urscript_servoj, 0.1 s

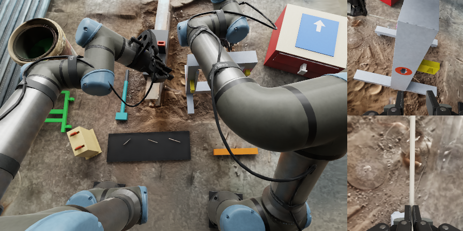R joints -73 -126 -79 -69 72 11, 723 -251 87, 5 -33 -94, 12 -94 33, 5. L joints -82 -91 -114 -66 50 78, 496 12 217, 6 -66 -75, -94 -29 18, 32. Camera 159 -57 831, 27 6 -96, 8 -100 -4
servoj([-1.2732, -2.2017, -1.3766, -1.2090, 1.2573, 0.1884]) # right
rq_move(240) # right
servoj([-1.4279, -1.5920, -1.9939, -1.1529, 0.8680, 1.3550]) # left
rq_move(163) # left

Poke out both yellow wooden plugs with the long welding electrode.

servoj([-1.3126, -2.2712, -1.2391, -1.2630, 1.2921, 0.1833]) # right
rq_move(254) # right
servoj([-1.6131, -1.4793, -2.1814, -0.8357, 1.1082, 0.8098]) # left
rq_move(162) # left
